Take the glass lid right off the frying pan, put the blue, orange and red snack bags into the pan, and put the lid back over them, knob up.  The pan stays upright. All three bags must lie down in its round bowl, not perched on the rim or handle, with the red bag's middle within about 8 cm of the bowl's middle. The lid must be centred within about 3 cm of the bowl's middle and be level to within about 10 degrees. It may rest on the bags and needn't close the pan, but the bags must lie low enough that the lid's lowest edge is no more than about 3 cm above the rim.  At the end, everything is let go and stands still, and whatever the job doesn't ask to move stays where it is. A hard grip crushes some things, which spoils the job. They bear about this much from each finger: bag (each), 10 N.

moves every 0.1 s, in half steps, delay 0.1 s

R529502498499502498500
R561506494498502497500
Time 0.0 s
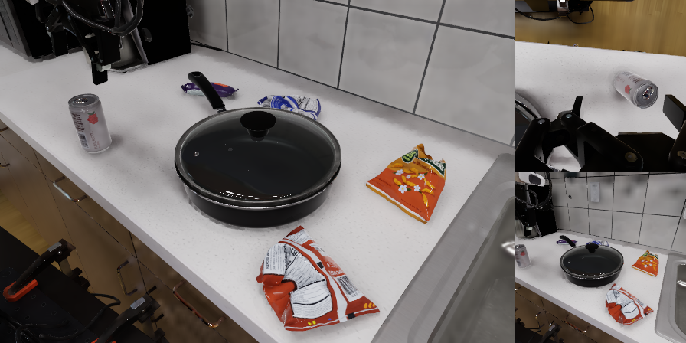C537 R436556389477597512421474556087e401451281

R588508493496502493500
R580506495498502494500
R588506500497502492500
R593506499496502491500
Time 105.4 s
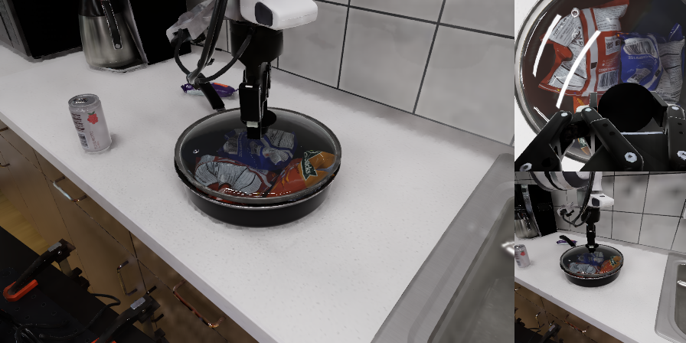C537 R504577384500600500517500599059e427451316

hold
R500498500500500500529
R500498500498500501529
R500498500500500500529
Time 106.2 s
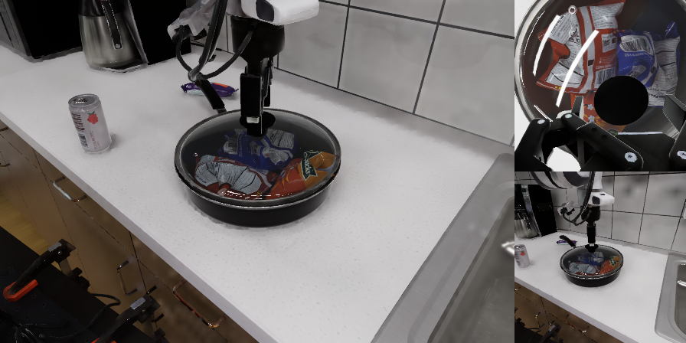C537 R504576385501600501517499599088e427451316

R494510494
R494508494
R495508496
R499504498
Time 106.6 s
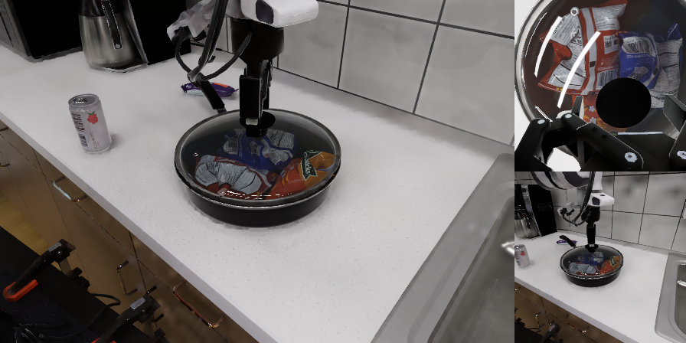C537 R504577384500600500517500599088e427451316

R500502500
hold
R501486502
R501476502
R501450502
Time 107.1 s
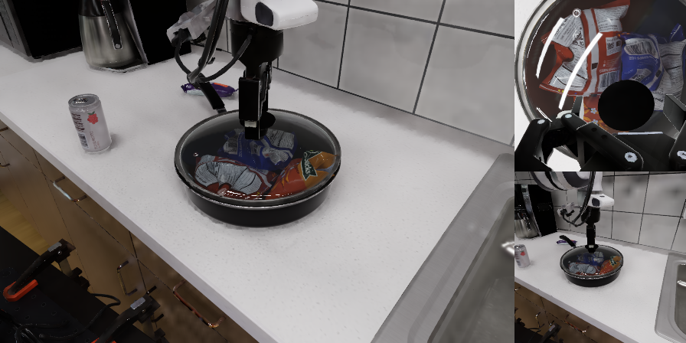C537 R504578384499600499517501599088e427451316

R501428502
R501398502
R500380500
R499404498
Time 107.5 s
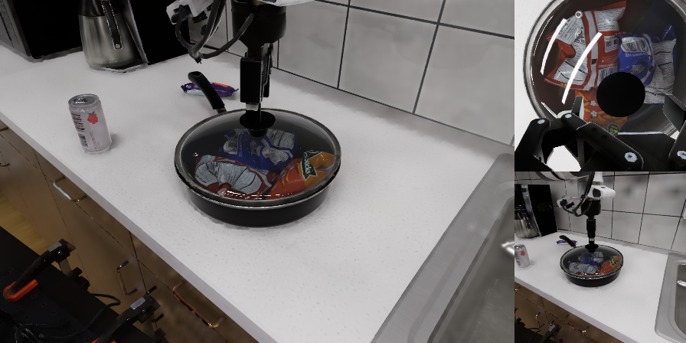C537 R504569384498600499516502599088e425450313

R497438499
R496472498
R499492498
hold
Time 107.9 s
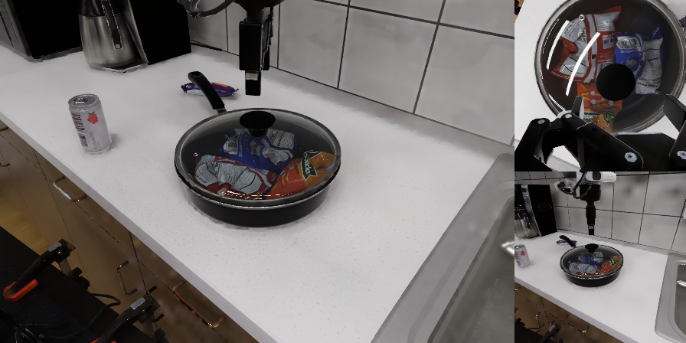C537 R504560384499600500515500599088e422449309

hold
hold
R498496501
R498496501
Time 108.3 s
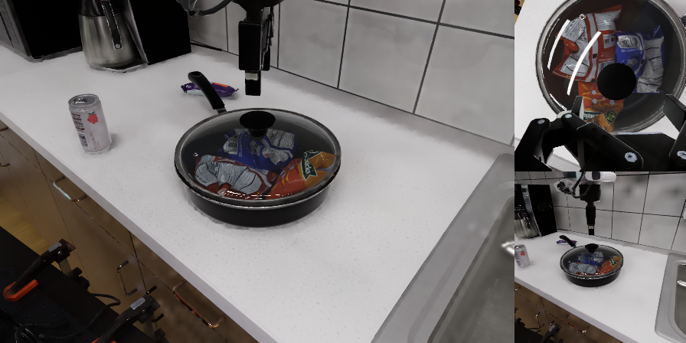C537 R504560384499600499516501599088e422449309

hold
hold
hold
hold
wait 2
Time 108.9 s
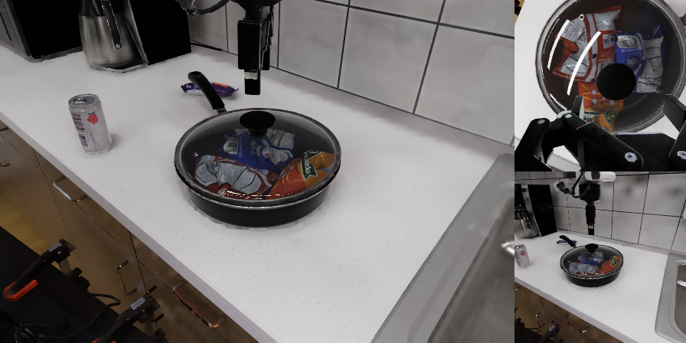C537 R504559384500600499517501599088e422449309

hold
hold
hold
hold
